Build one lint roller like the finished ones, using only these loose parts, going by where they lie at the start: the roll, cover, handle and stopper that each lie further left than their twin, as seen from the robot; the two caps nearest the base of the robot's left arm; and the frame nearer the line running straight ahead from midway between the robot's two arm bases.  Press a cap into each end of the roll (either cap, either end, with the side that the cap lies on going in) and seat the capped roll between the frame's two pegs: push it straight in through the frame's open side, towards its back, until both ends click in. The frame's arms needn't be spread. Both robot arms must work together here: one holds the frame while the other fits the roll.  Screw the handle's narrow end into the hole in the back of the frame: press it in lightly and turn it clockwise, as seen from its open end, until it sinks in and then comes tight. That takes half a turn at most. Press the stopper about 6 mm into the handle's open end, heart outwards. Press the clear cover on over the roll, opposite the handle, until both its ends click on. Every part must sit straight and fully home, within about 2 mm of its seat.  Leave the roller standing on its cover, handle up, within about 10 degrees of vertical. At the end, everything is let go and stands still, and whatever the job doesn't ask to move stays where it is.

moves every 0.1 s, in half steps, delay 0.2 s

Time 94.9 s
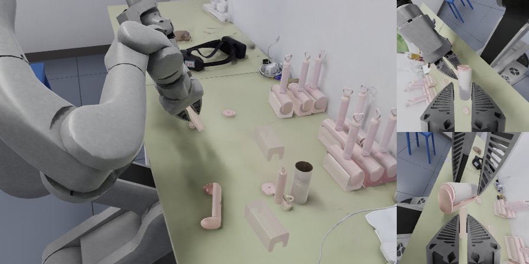C534 R494637475517579559582455535021e459578345 L481617486538583459422553534060e378539564

L546480495481476520500
L573468492482474518500
L579464494484474515500
L579474492485476515500e582504495
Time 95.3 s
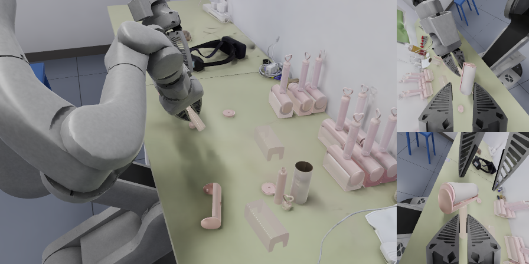C534 R494637475517579559582455535021e459578345 L488614488533584458412543518066e384545564

L574486491489478513500e580490496
L578490496495480510500
L572504490496482509500
L562522482498484509500e570494482
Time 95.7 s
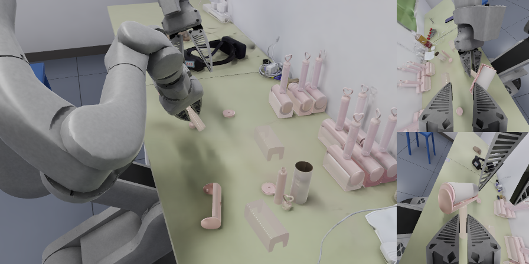C534 R494637475518579559582455535021e459578345 L501613487530585456406534501066e400549562

L559528481498486509500e568486483
L565524488500486506500
L566526485500486506500
L561532480502486508500
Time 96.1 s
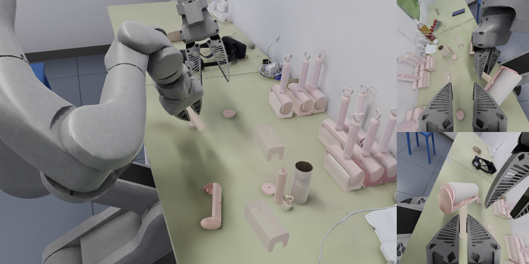C534 R494637475518579559582455535021e459578345 L512620484528587458404527492066e414549557

L561534480502486508500e568480468
L560532479500486506500e565472467
L568524489502486506500
L565528486502486506500
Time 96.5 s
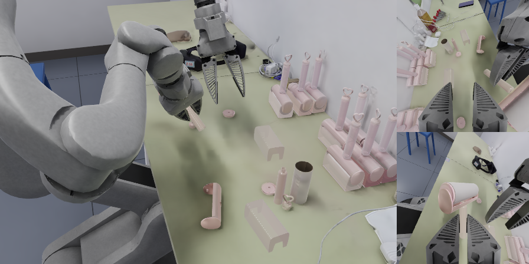C534 R494637475518579559582455535021e459578345 L523629480526589462404521483066e426549550

L561534480500486508500
L557538480500486508500e561486445
L559538479502486508500e560480439
L541512490501492504500
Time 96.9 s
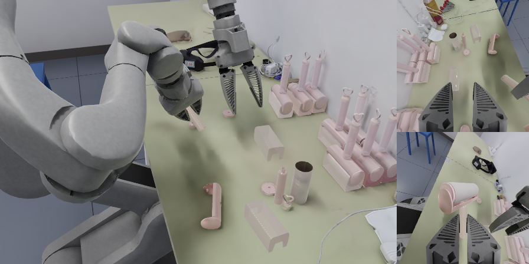C534 R494637475518579559582455535021e459578345 L534638477523590464405514474066e437548542

L534510488501494502500
L534522488501492504500
L535524486501492504500
L524510489
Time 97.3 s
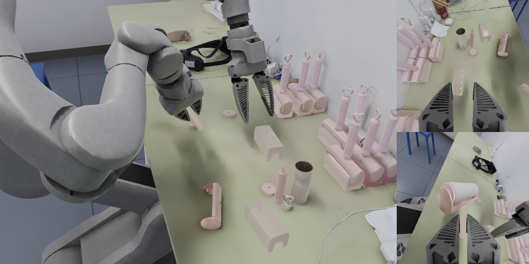C534 R494637475518579559582455535021e459578345 L541642475522592467406511468066e445546533

L519508493501496502500e519482474
L520510496e520480469
L524504497502496499500
L519504494502496501500
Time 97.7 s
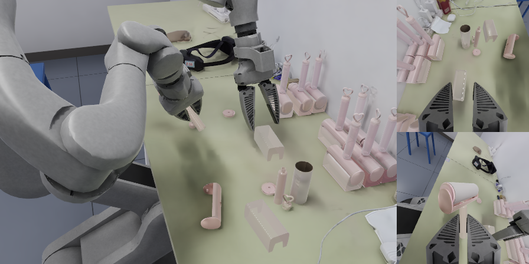C534 R494637475518579559582455535021e459578345 L545645473521592468407509465066e449544526

L513506494
L513502494
L509502495500498500500
L510504497
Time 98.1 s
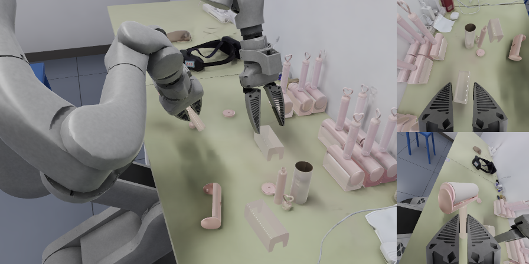C534 R494637475518579559582455535021e459578345 L548647472521593469407509463066e452543521

L510504499501498502500
L510502499
L506498498
hold
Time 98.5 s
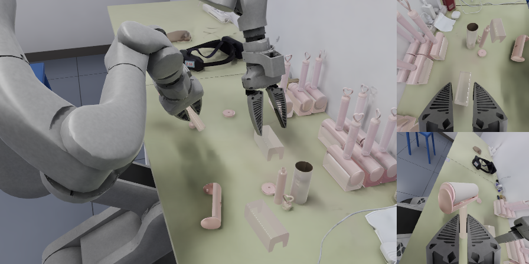C534 R494637475518579559582455535021e459578345 L549648472521593469408508462066e453542518

hold
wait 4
L499518498
L497532497
L496538495
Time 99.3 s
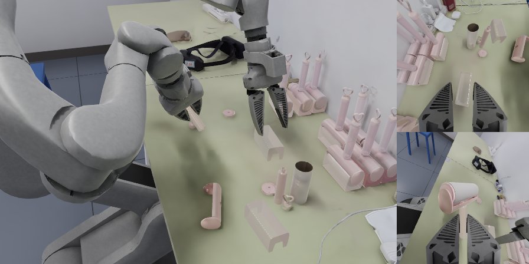C534 R494637475518579559582455535021e459578345 L550648472521593469408508462066e454542517

L496528495
L499522496
L499520496
L499520496
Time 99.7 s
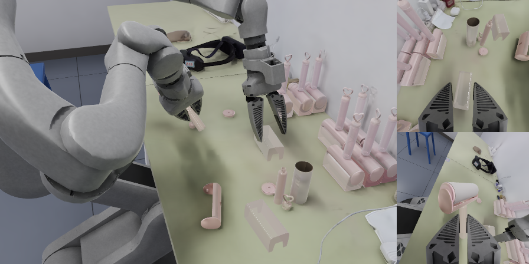C534 R494637475518579559582455535021e459578345 L550653471521593469408508462066e454544515

L499518496
L499516498
L499514498
L499514498
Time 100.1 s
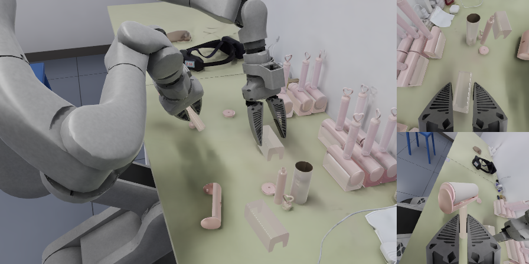C534 R494637475518579559582455535021e459578345 L549656471521593469408508462066e454545513

L499514498
L499510498500500500466
L499506498500500500466
L500504500500500500482
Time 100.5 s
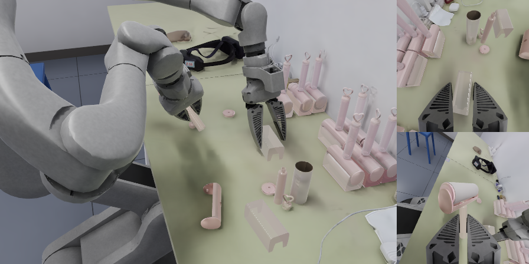C534 R494637475518579559582455535021e459578345 L549658471521593469408508462049e455545511

L500504500500500500486
L498504501500500500486
L499504502500500500486
L499506502
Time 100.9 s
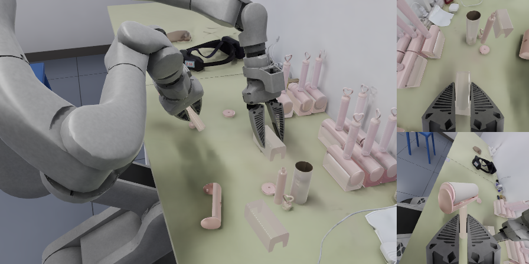C534 R494637475518579559582455535021e459578345 L550658470521593469407508463047e455545511

L499504504
L499504502
L499504502
L499504502
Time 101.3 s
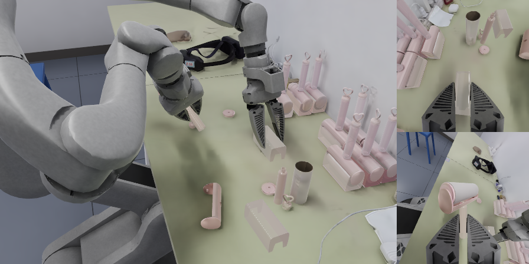C534 R494637475518579559582455535021e459578345 L550658470521593469407508463047e454545514

L499504502
L499504502
L499504502
L495476505
L493448506498500499490
L478438517491504490490
L464444527487508483490
L445460541486510481490
L439466542484512482490
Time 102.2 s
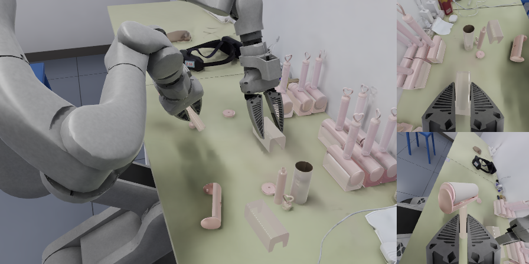C534 R494637475518579559582455535021e459578345 L546647471525589463407513466047e447546527

L439466540484514482490
L440466538484512480490
L442464535484512480490
L437466535484512480490
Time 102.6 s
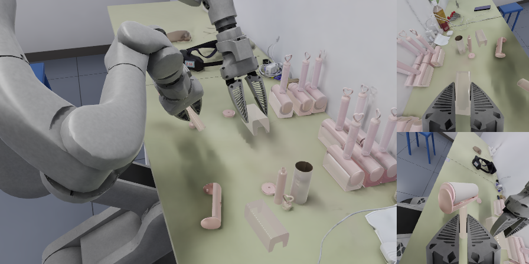C534 R494637475518579559582455535021e459578345 L535638477534580451406523473047e429550548

L439464534484512480490
L437466535486512479490
L439464534486512479490
L438464532484512480490
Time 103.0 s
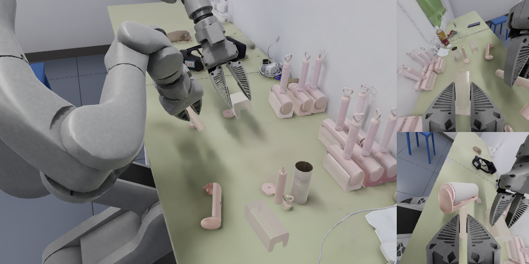C534 R494637475518579559582455535021e459578345 L524630483540569439409534478047e411550558

L441462534483512478490
L443462535485510477490
L443462533485510477490
L440462532486510479490
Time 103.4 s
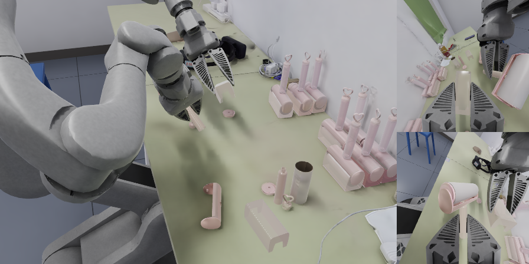C534 R494637475518579559582455535021e459578345 L513622489544554429413546482047e398548562

L443460533485510477490
L445458532483510478490e468514499
L445458532483510478490e476522495
L436468524484512480490
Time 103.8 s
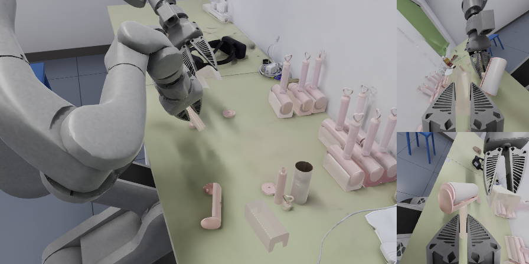C534 R494637475518579559582455535021e459578345 L503612496546539420421558483047e391548563

L438472518488512479490
L444470514494512479490
L442484502501512483490
L443494496508514483490
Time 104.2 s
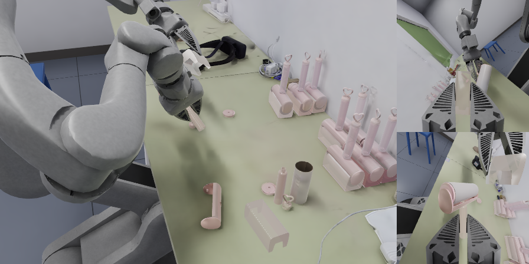C534 R494637475518579559583455535021e459578345 L490607499544526414428568484047e387550563

L446508484515514487490e473500499
L455512480518512489490e468498499
L455526473513512496490
L465520479510510497490
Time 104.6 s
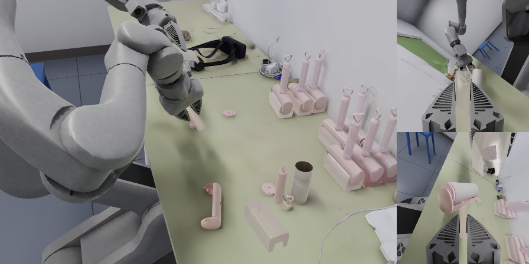C534 R494637475518579559583455535021e459578345 L481607497538530413435576498047e384549563

L477506486509508495490
L480504489508506498490
L485504490508506498490e485506498
L490504493506504498490e484514496
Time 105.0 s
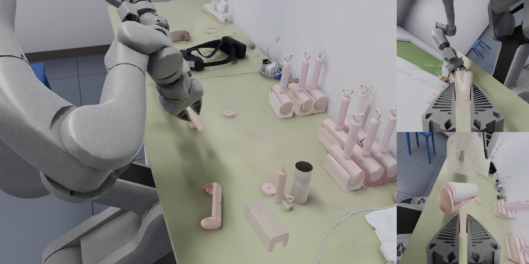C534 R494637475518579559583455535021e459578345 L475610494534536413436577507047e381549563

L484510488502504499490
L487510489
L491504492504504499490
L491500492
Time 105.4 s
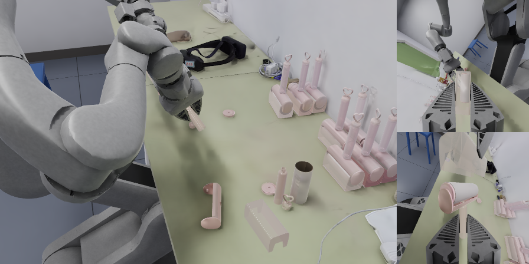C534 R494637475518579559583455535021e459578345 L473612493532538413437577511047e379550563

L495500495503502497490e486512496
Le488514495
L494506493
L497502497
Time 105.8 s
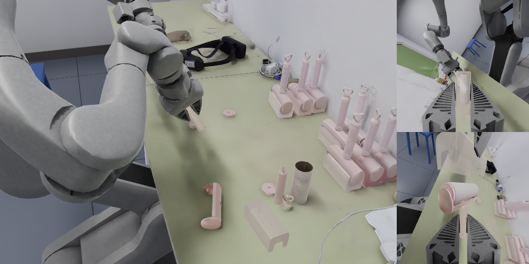C534 R494637475518579559583455535021e459578345 L472612493531539414439578513047e378550562

hold
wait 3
L505508496495496504490
L512518492487492506490
L509514495489494505490
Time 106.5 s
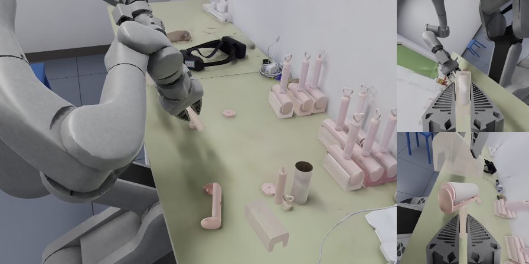C534 R494637475518579559583455535021e459578345 L472613492531539413438577512047e377552562

L512508490
L513508486e502528491
L516512483e504530491
L509508489
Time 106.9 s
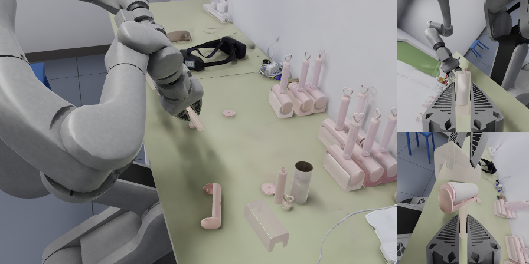C534 R494637475518579559583455535021e459578345 L474616490533536413436576508047e378556561

L508508491
L510508491
L511510488
L510508491
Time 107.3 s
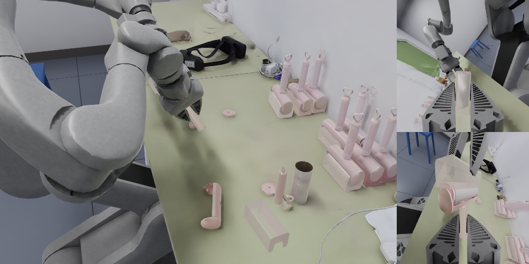C534 R494637475518579559583455535021e459578345 L476617488533535412436576507047e379560559

L510508491
L509508493
L509508493
L509506493
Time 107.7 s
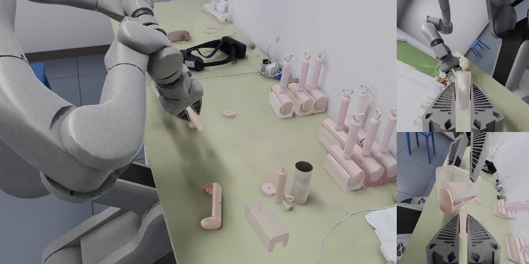C534 R494637475518579559583455535021e459578345 L478619486533535412436576507047e380562559

L507504496
R499498502 L503502497
R495498505 L501502498
R493496506 L501502498e498512494
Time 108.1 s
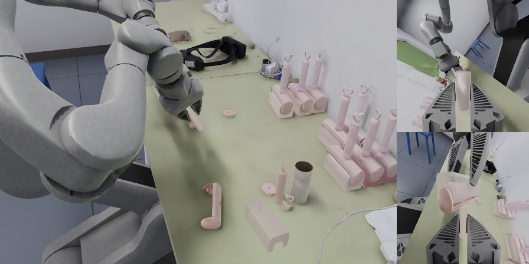C534 R494637475518579559583456535021e459578345 L479620485533535412436576507047e381563558

R494494508502496499490 L503502497e498512494
R493492510 L503504495
R492494509 L503502497
R492492509502498501490
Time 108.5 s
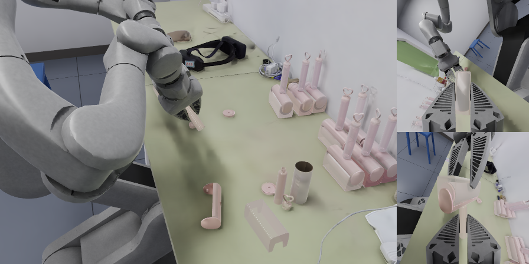C534 R494636475517579559582455535021e459578345 L479620485533536413436576507047e381565558

R489492512 L501502498
R487490514504496501490 L503504497
R486490516504494501490 L503504497
R482488518504494501490 L503506497
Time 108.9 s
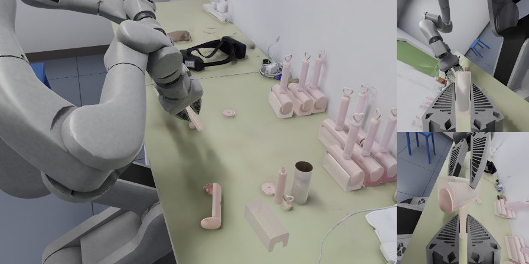C534 R494637475518579559583456534021e459578345 L479620484533535412436577507047e381565557

R480488518504494501490 L501506496
R480486518504494501490 L501506496
R480486518504494501490 L499504496
R480486518504494501490 L499504498
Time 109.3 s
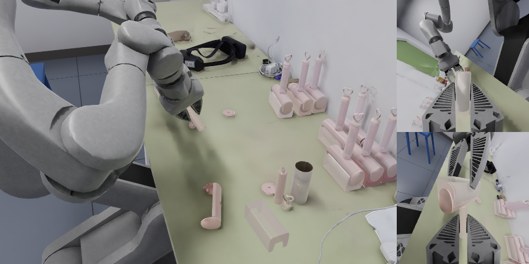C534 R495637475518579559583455534021e459578345 L480620484533535412436577507047e381565557

R478486519504494501490 L499504498
R478486519504494501490 L499504498
R481486520504494501490 L499506498
R481486520504494501490 L499506498
R478486519504494501490 L499504498
R482488518504494501490 L499504498
R484490515504496501490
R485490515 L499502498
R489492512 L499502498
R491492511502496499490 L498500501
R492494509
R494496508 L498498501
R497496505500498500490
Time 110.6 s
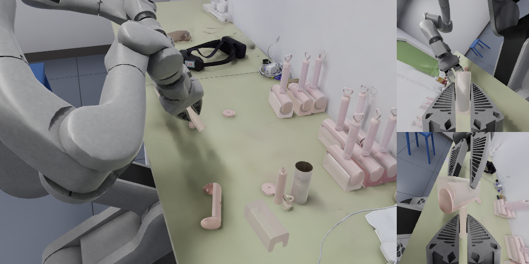C534 R494637475518578559583455534021e459578345 L479620484533536413436577507047e381565557

R499498502
R501498502 L500498500
R502500501500500500490 L501496502
hold
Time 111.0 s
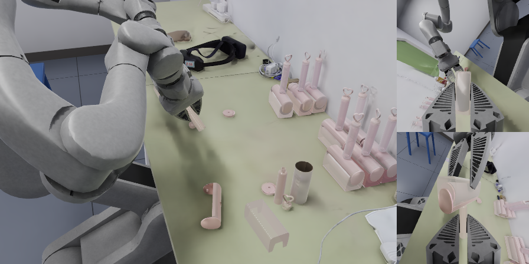C534 R494637475517579559582455535021e459578345 L479620484533536413436576507047e381565558

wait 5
L498498501
L497498503
L498498501
hold
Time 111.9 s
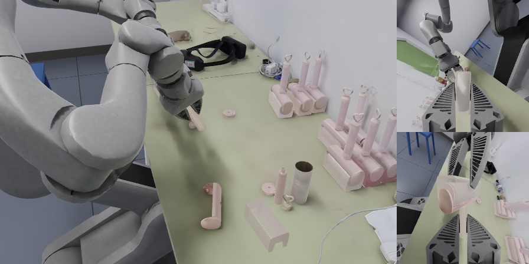C534 R495636475517578560582455535021e459578345 L479620485533536413436576507047e381564558

hold
hold
hold
L500500500
L500502500
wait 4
L493494510
L483486520
L486490516
L494500508
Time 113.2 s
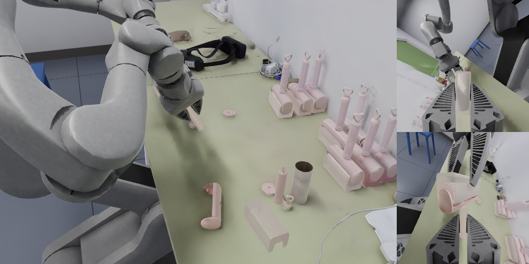C534 R495637475517579559582456535021e459578345 L478618486533535412436577507047e380564558

L501504498
L505508495
L507510494
L509510493
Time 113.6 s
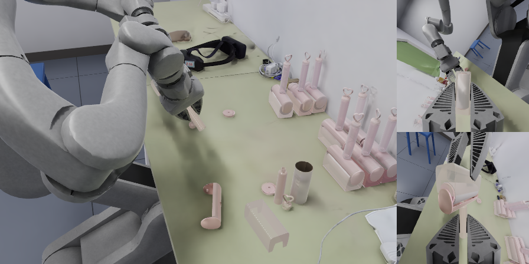C534 R495637475517579559582456535021e459578345 L477618486533535412436577507047e379563558

L507508496
L507506496
L507508494
L505506495
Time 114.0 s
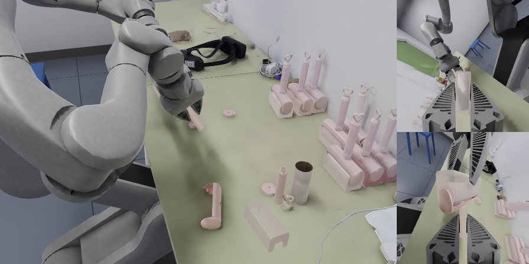C534 R495637475517579559582456535021e459578345 L478619485533535412436577507047e380564558

L504504499
L502504499
L502504499
hold
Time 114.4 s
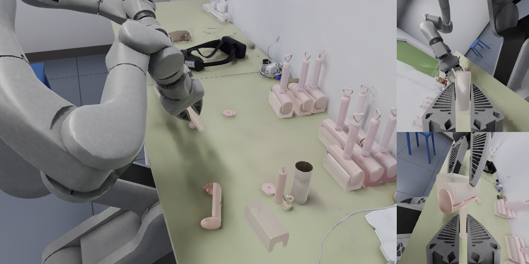C534 R495637475517579559582455535021e459578345 L479620485533535412436577507047e381565558

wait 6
R497498503
R493496506502500499490 L502502499
R492494509 L502504499
R488492510502496501490 L501506498
R485492513502494501490 L499506498
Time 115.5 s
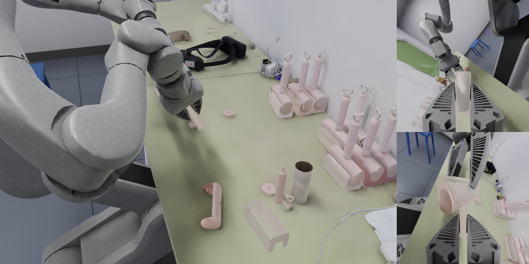C534 R495636475518578559583455534021e459578345 L480620485533535412436577507047e381565558

R482490516504494501490 L499506498
R478488519504494501490 L499508498
R475486522504494501490 L499508496
R475486522504494501490 L499508496
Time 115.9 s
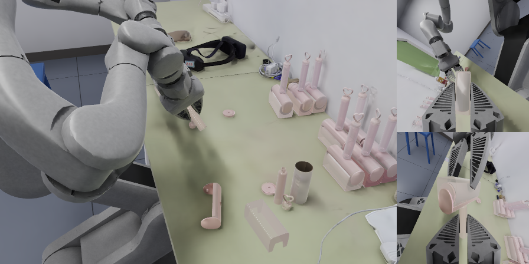C534 R495636475518578559582455534021e459579345 L480620484533535412436577507047e381565557

R477486521504492501490 L499508496
R477484521504492501490 L499506496
R478486519504494501490 L498506499
R480488516504494501490 L498506499
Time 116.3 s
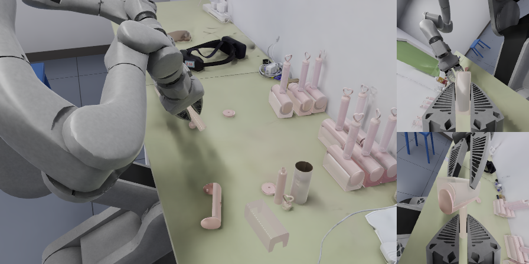C534 R495636475518579559583455534021e459579346 L480620484533535412436577507047e381565557

R482490516504494501490 L498506499
R483492513504494501490 L498504499
R485492513 L498504499
R486494510502496501490 L498504501
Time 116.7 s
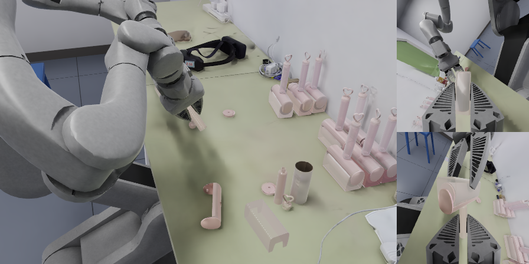C534 R495636475518579559582455534021e459578345 L480620484533535412436577507047e381565557

R490496507 L498504501
R490496507502498501490 L498504501
R491498505 L498502501
R495498504501500502490
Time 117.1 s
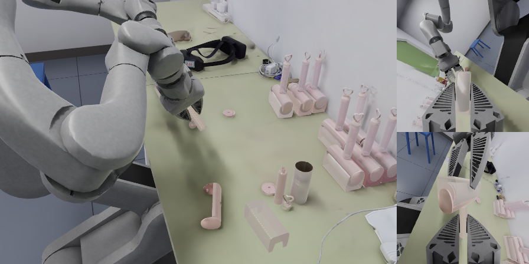C534 R495636475518578559582455535021e459578345 L480620484533535412436577507047e381565557

R496500501
R498500499 L498502501
L498500501
hold
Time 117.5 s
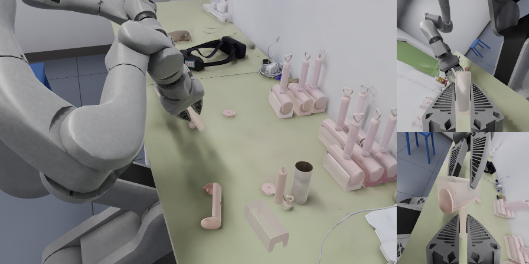C534 R495637475518578560582455535021e459578345 L480620484533535412436577507047e381565557

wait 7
L497500503
L495498504
L495500504
hold
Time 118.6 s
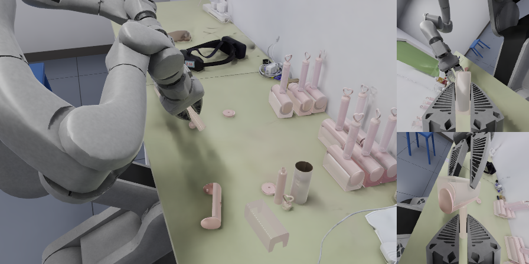C534 R494636475517578560583456535021e459578345 L479620484533535412436577507047e381565558

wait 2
L499496502
L499494502
L501494502
L501496502
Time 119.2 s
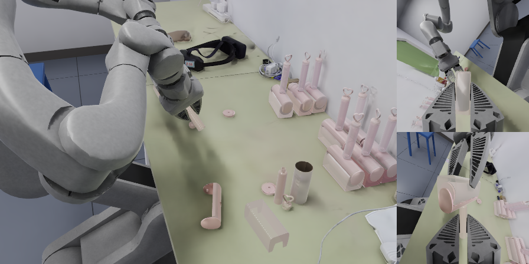C534 R494636475517578560583456535021e459578345 L479620485533536413436576507047e381564558

hold
hold
hold
hold
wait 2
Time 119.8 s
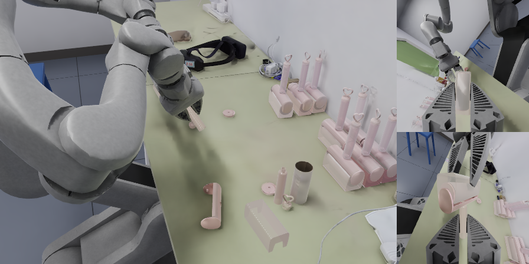C534 R495636475517578560583455535021e458578345 L479619485533536412436576507047e381564558

L505502495
L508506491
L507508490
L507506490
L506506492
L506506492
R497498505 L504504493
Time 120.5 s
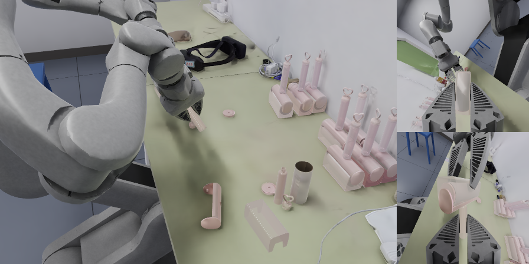C534 R495637474518579559583456534021e458578345 L480620484533536413436576507047e381565557

R495498505 L503504495
R493498506 L498500501
R493496506 L495496504
R493496506 L495496504
